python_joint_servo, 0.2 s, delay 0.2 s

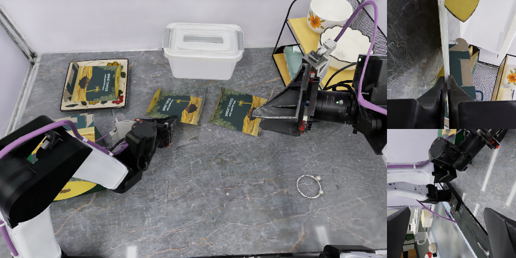R joints -1 73 56 -23 -65 33, 274 -144 267, 33 91 -26, 23 -34 -91, 84. L joints -36 114 36 54 -22 -99, 396 59 55, 91 -19 -38, 37 -8 93, 2. Camera -2 -8 707, 49 1 -87, 0 -100 -1
right.servo_j([-0.011, 1.275, 0.973, -0.404, -1.137, 0.576])
right.gripper.move(0.084)
left.servo_j([-0.627, 1.989, 0.634, 0.941, -0.387, -1.725])
left.gripper.move(0.002)

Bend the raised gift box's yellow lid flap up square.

right.servo_j([-0.011, 1.275, 0.973, -0.399, -1.137, 0.576])
right.gripper.move(0.085)
left.servo_j([-0.622, 2.010, 0.651, 0.949, -0.398, -1.723])
left.gripper.move(0.000)
